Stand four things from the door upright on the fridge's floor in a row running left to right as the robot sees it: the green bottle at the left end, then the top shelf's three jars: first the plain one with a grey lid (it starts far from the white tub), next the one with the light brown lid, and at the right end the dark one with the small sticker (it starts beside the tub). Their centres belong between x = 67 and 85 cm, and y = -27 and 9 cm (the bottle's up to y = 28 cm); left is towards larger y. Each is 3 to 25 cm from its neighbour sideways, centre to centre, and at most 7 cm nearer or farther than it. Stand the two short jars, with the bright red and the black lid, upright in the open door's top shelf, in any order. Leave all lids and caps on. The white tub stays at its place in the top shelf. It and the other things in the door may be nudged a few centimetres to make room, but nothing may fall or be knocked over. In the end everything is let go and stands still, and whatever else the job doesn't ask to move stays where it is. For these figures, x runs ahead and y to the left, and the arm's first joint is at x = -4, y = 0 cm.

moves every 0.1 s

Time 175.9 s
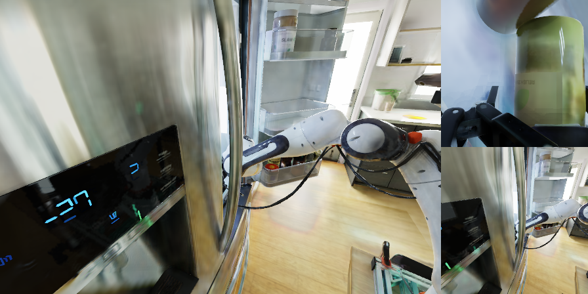C526 R479648429447584507449462577088e600552359

R502499500
R502499500
R502499500
R502499499
R502500499
R501500498
R501500498
R501500498
R502501498
R502501499
R502501499
R501500500500500500481
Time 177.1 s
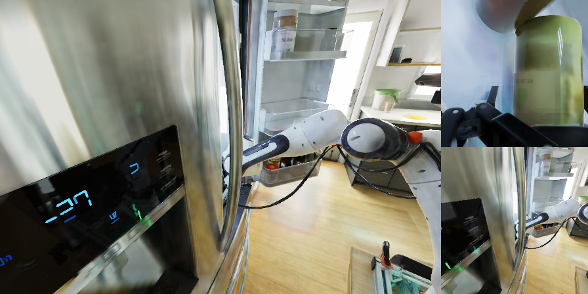C526 R479648430447584507450462577088e600552359

R500499502500500500481
R500499502500500500460
R500500501500500499460
R500501499500499499460
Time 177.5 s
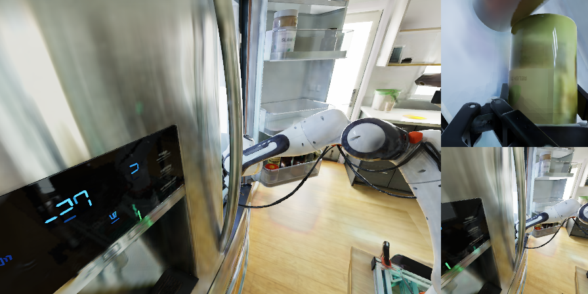C526 R479648430446584508450461577068e600552359

R500501499500499499460
R500501499500500499460
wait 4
R506491498
R513480497
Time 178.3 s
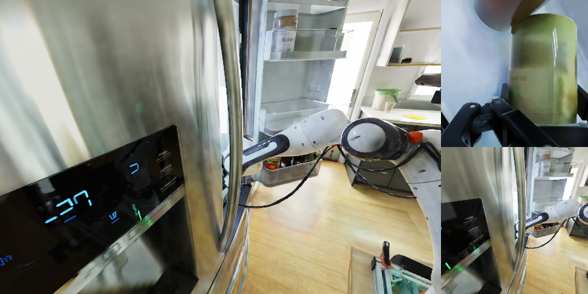C526 R480647430447585507449462577068e601551359

R519470497
R524460498
R519462499
R513470498
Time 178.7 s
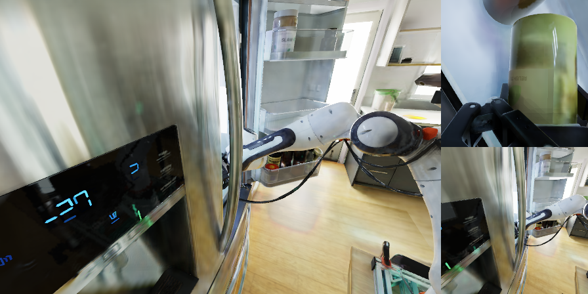C526 R485642430449586507448463577068e604547357

R506479497500501503490
R500486498500501504490
R497488499500501504490
R497487501500501505490
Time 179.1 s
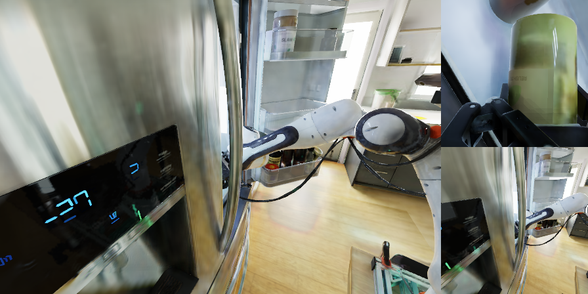C526 R487641429450586506447464577068e605545356

R497486502500501505490
R498488502501501504490
R499493502
R500498501
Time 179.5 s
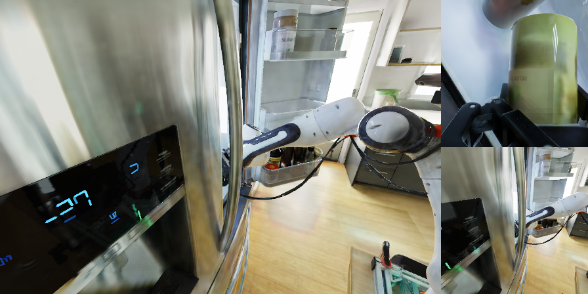C526 R486637429447584507449462577068e606544355

R499501499
hold
hold
hold
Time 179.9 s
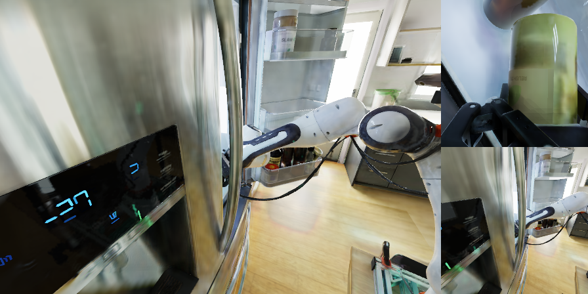C526 R486637429447584507449461577068e606544355

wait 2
R504495500504494497490
R509491499509488494490
R511490498513482493490
R513492496515480491490
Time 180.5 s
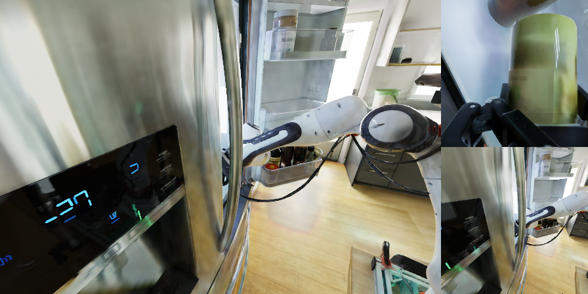C526 R486635429447584509441456567068e607542354

R515495495516478491490
R515498495516478491490
R513499495517478492490
R512498496517478493490
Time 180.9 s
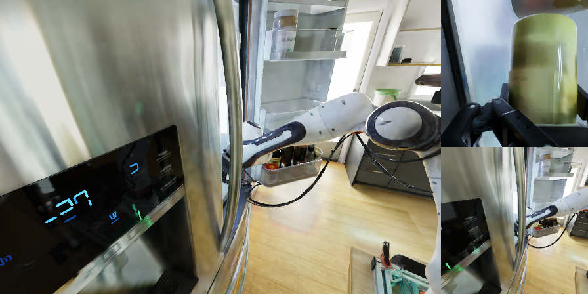C526 R489634428450586511426451545068e608540352

R509497497518478495490
R507496498519478496490
R506496499519478497490
R505497499519478498490
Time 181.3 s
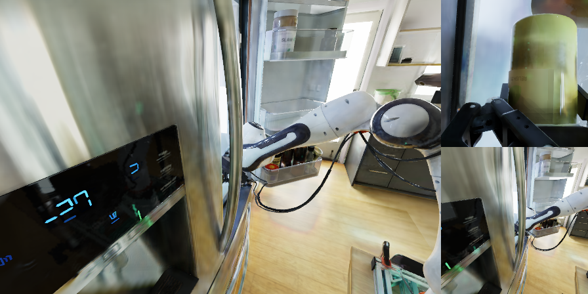C526 R489633427449585515417447518068e610539352

R504496499519479498490
R503496499520479499490
R501495499520479499490
R500495499520479500490
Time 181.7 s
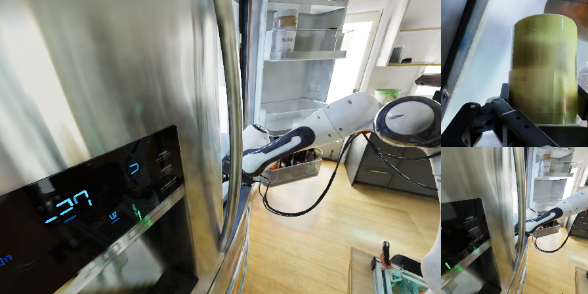C526 R489632426445581519416446490068e613539353

R498495500520479500490
R497495501520479501490
R495496502520480502490
R493497503520480503490e507509511
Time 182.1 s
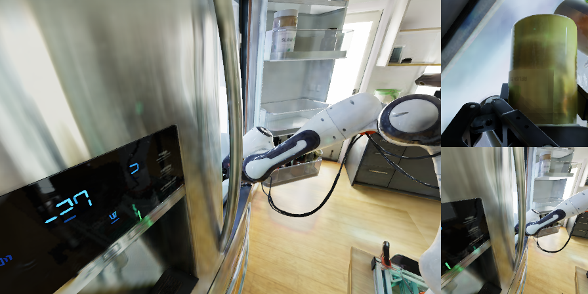C526 R490630426441577523421451463068e615538353

R490498503520480503490
R488498504520480504490
R486498504521481504490
R485499505521481505490
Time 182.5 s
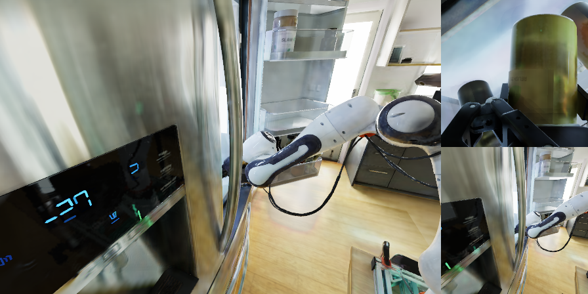C526 R488629426435571527431460440068e616540355

R484500506522482505490
R484501508522482505490
R483502509522483505490
R481503510523484505490
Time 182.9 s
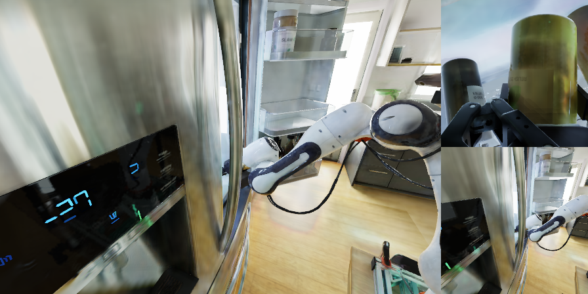C526 R485628427428563530444473421068e616544359

R477503512524485505490
R473504514525485506490
R469507514522487505490
R469509514518490505490
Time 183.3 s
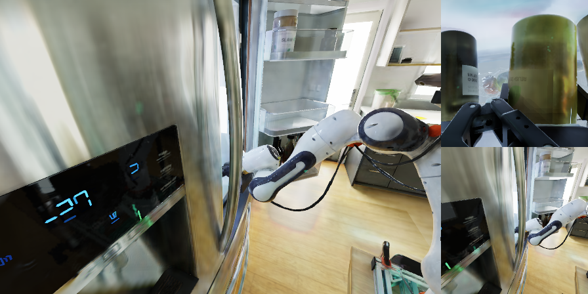C526 R482629430422553533455490411068e612548361

R471510514514492504490
R476508510510494504490
R480508508507495503490
R484509506505496503490
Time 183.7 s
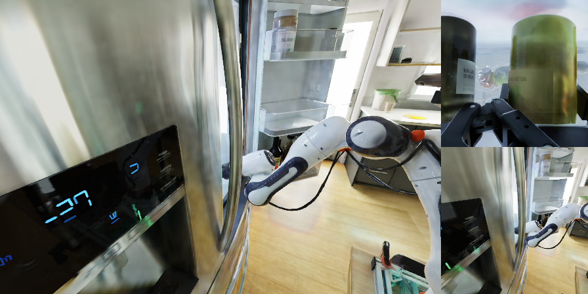C526 R477631432420549535459497409068e607553363

R486511506504497502490
R487510504503497502490
R488511502503497502490
R488512501502497502490
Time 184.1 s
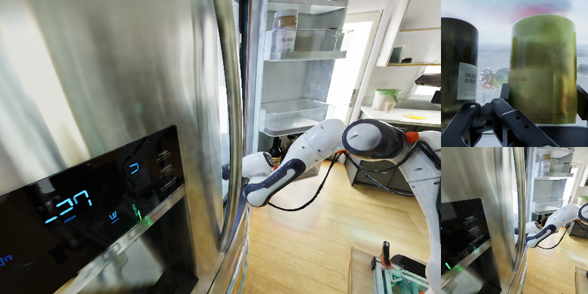C526 R477633433420548535459499409068e606555364

R489512501502497502490
R489510500502498502490
R489508500502498502490
R489506500502498502490
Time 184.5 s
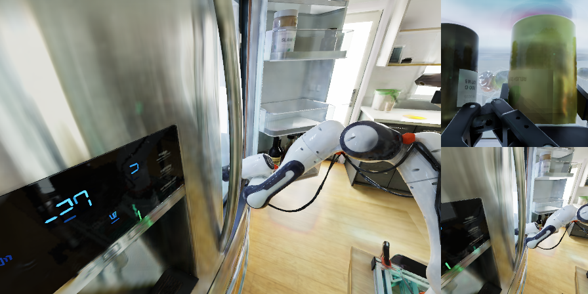C526 R477635433419548535460499408068e606556364

R489505500501498502490
R490504500501498502490
R490504501501498502490
R491504500
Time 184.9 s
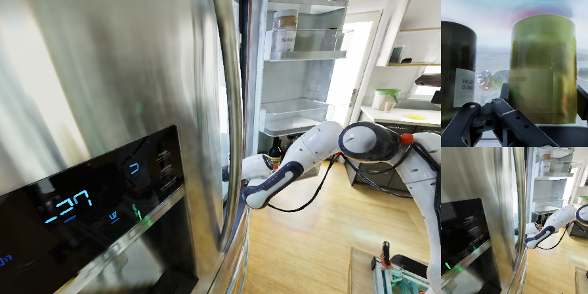C526 R475635433419547535461500408068e605557365

R493504500
R496502500
hold
hold
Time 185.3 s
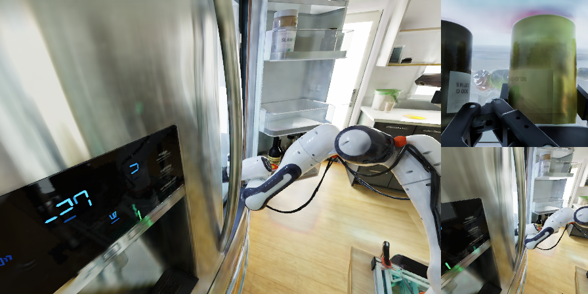C526 R473636434418545534462500408068e604560366

R502500499
R502500499
R502500499
R502502499
R502504499
R502504499
R502504499
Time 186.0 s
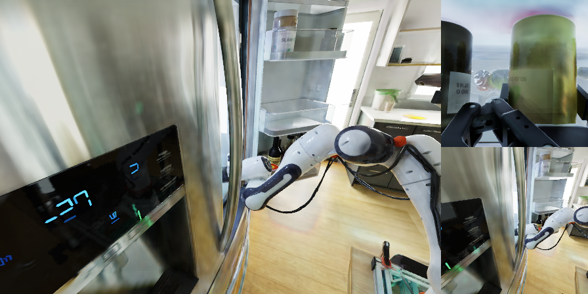C526 R473636434418545534461499408068e604560366

R502504499500500499520
R502504499500500499520
R502504499500500499520
R502504499500500499516
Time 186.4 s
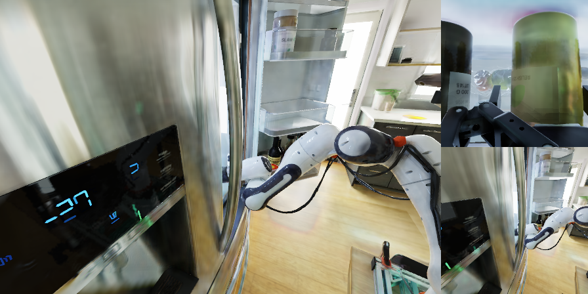C526 R474636434418545534461500408086e604560366

R502504499
R502503499
R501502498
R501501498
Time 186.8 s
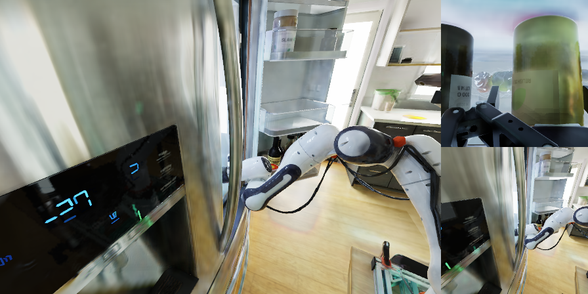C526 R474637434418545534462500408088e604560366

R501501498
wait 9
R510496497499502498500
R518494493498503496500
R526492489497505495500
